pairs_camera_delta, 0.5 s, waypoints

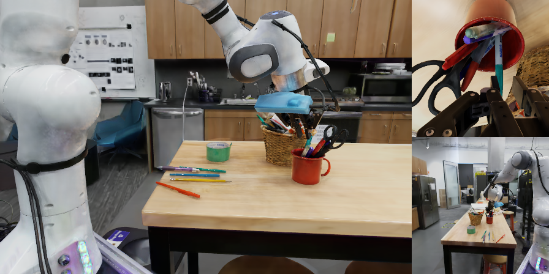R 278 -8 791, 36 77 52, -73 -11 68, 20. Camera 337, -1 -96 -27

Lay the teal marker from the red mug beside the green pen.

position x=+17 y=+27 z=+21 rotation rx=+0.1 ry=+0.1 rz=-0.2 grip=-1
